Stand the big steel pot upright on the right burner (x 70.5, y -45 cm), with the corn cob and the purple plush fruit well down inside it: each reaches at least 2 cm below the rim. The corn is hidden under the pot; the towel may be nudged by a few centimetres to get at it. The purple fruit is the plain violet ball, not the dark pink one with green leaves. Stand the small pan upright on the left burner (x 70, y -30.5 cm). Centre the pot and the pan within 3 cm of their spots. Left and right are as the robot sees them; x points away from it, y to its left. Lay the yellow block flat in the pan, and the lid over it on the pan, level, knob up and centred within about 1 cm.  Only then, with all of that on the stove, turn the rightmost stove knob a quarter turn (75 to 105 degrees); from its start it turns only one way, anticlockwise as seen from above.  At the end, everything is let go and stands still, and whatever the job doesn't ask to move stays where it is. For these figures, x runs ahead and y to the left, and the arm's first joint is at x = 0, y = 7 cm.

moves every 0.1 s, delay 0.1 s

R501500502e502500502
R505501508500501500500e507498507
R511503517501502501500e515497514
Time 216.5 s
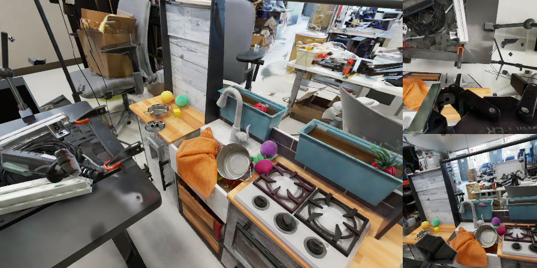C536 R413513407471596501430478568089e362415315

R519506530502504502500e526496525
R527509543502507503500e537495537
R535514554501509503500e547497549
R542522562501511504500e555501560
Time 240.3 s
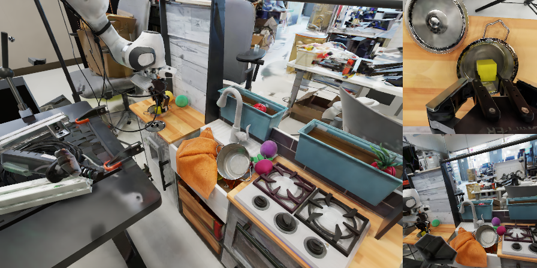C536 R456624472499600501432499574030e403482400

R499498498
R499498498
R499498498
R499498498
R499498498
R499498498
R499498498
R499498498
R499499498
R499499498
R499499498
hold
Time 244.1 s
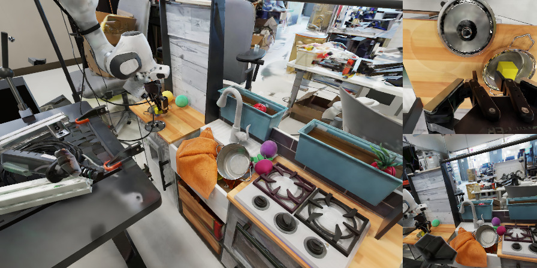C536 R460618460518597515432501573038e402470397

R502510500503498500500
R502511502
R503513502
R504514503
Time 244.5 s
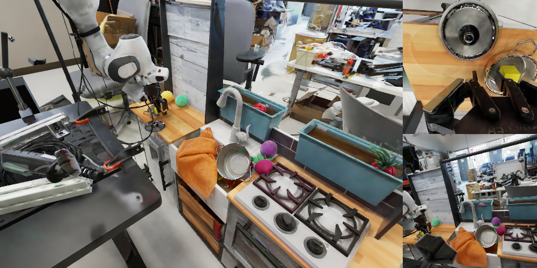C536 R460620458519597516432501573038e403470397

R505514504
R506511506
R506509507
R507507508
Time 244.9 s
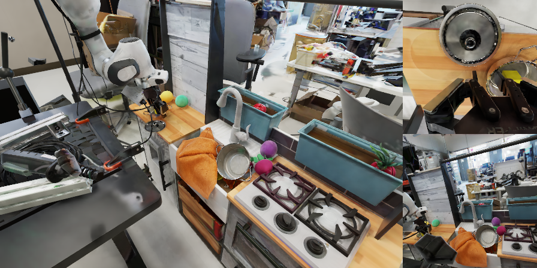C536 R459622457519597516432501573038e404472397

R507506508
R507505508
R507505508
R506505507
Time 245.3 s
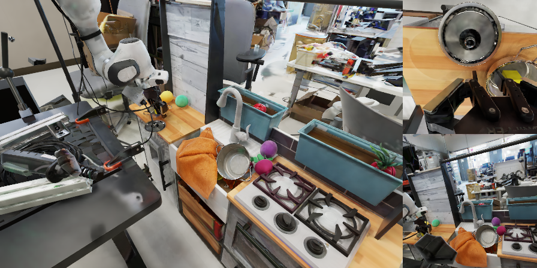C536 R460622458519597517432500573038e404472397

R504505505
R502503503
R500501502
hold
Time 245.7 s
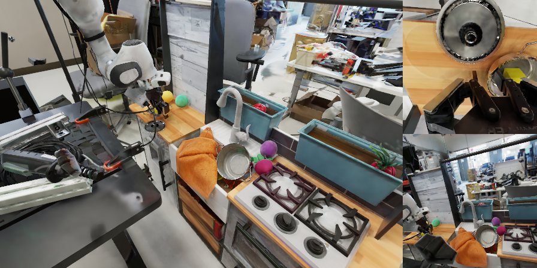C536 R461624459518597518431499572038e406474397

hold
R499498499
R499499499
R499499498
R499499498
R499499498
R499499498
R499499498
R499499498
R499499498
R499499498
R499499498
R499499498
R499498499
R499498499
R500498499
R500498499
R500498499
R500498500
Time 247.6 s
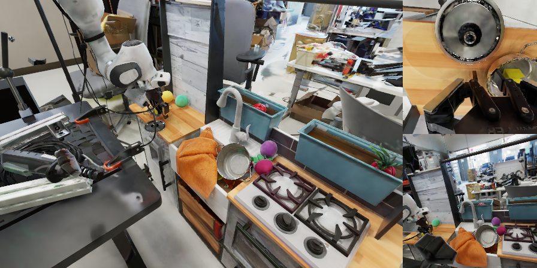C536 R461624459518597518431499572038e406474397

hold
hold
hold
hold
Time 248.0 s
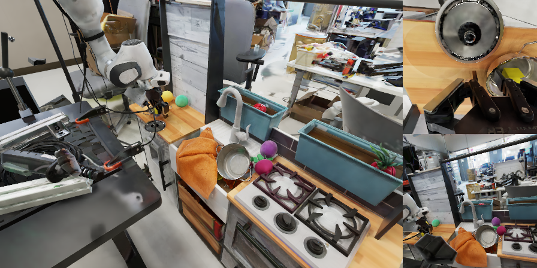C536 R461624459519597519431499572038e406474397

hold
R500501500500500500462
R500501500500500500462
R500501500500500500464
R500501500500500500473
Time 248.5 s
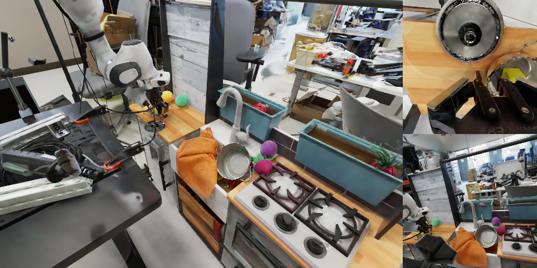C536 R461624459519597518431500572022e406474397

R500500500500500500483
R500501500500500500490
R500501500500500500490
R500501500500500500490
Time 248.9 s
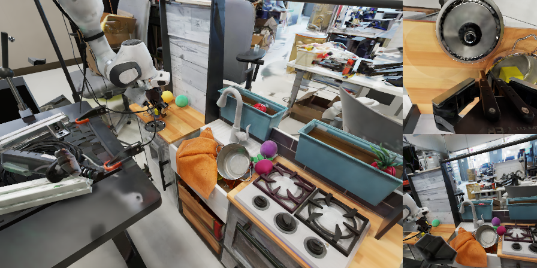C536 R461623459519597518431500572010e406473397

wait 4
R502478497
R504456495
R510450484
R513451473
R515459463
R517468457498499503490
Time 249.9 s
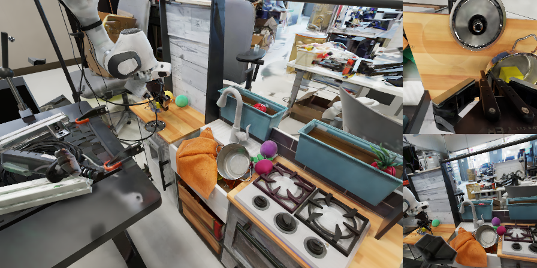C536 R464614457521596519432500573010e405466394

R519474456499499503490
R518477458500498503490
R511482472500498502490
R512482474500497502490
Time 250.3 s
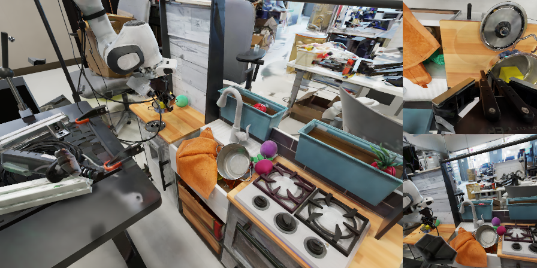C536 R472606443520596517433501574010e411457387

R515482474501497501490
R518482470501497501490
R515485476501497501490
R519485475501497500490
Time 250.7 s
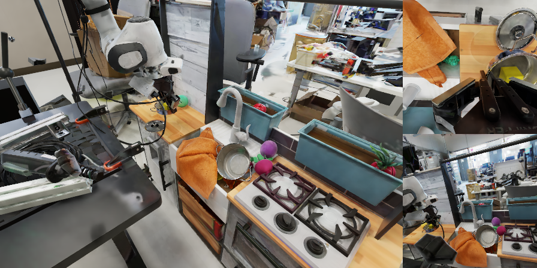C536 R478603434519597517433500574010e415453381

R521485474501497500490
R525485471501497500490
R519488478
R522489477
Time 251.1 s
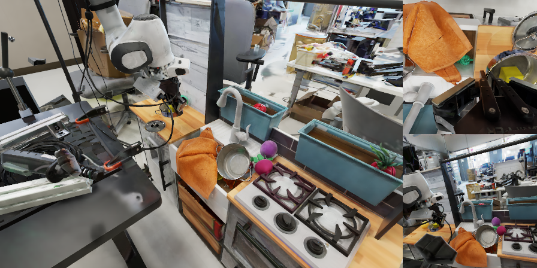C536 R483601426519597517433501574010e419450376

R523490476501497501490
R527490472501497501491
R521491479
R523492478
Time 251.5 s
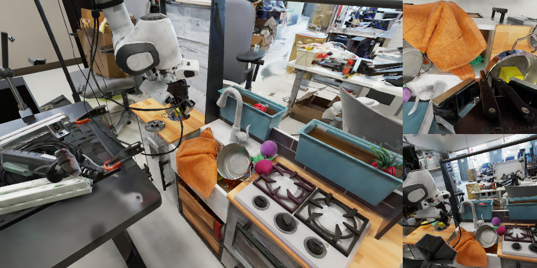C536 R491599418520597517433501574010e424449370

R525492478501497501491
R529493476501497501491
R524493483501497501491
R528494482502498501491
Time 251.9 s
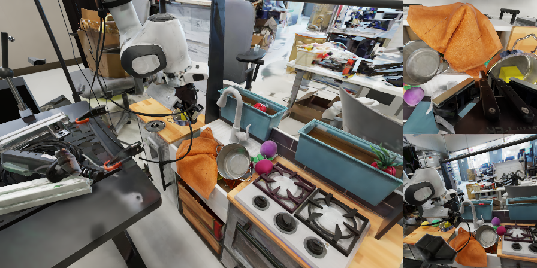C536 R499599408520597516433501574010e429449363

R531494481502498501491
R536495478502497501491
R530496484501497501491
R532498483501497501491
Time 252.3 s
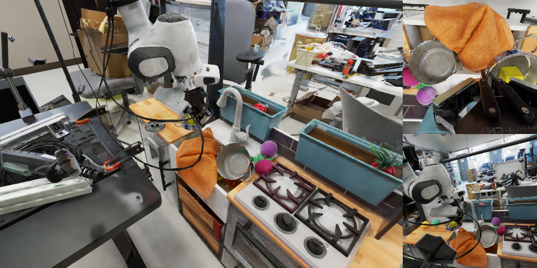C536 R506598400519597517433501574010e432449357

R533499482
R538500479501497501491
R532502484
R534503482
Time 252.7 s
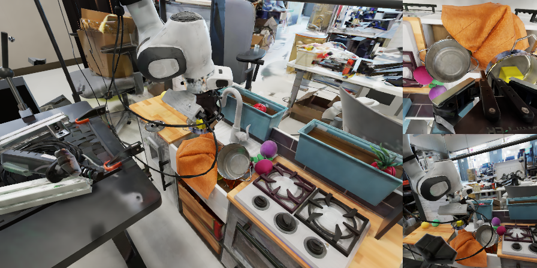C536 R513597393519597517432501574010e434449353

R536504481
R540504478
R534503484
R536504482
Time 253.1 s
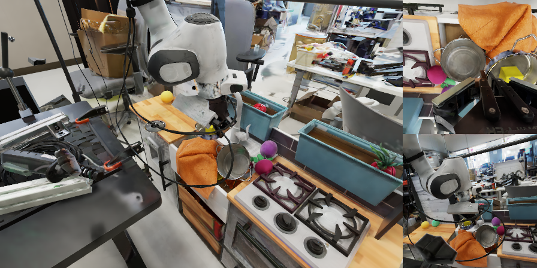C536 R520596385518597517432500574010e438451348

R538504481
R542504477
R535504483
R537505481502501500491
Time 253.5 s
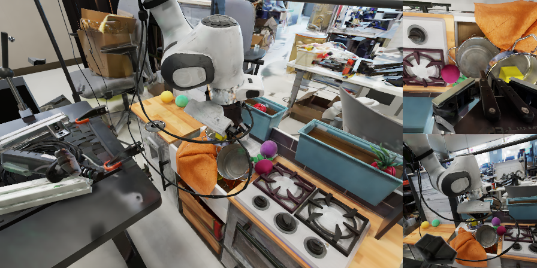C536 R530597377518597517432500574010e441454344

R538506480502503500491
R543506477501505500491
R535506483501504500491
R538507480501508500491
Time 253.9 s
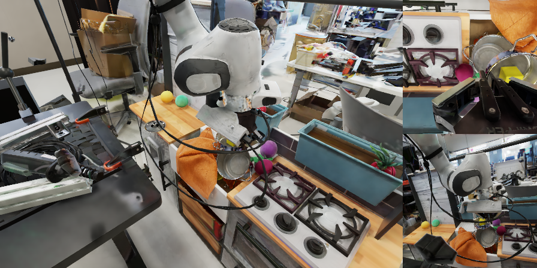C536 R538597370519597517435500576010e444457340

R540508478501512500491
R544508475501515500491
R547509473501517500491
R548510473501519500491
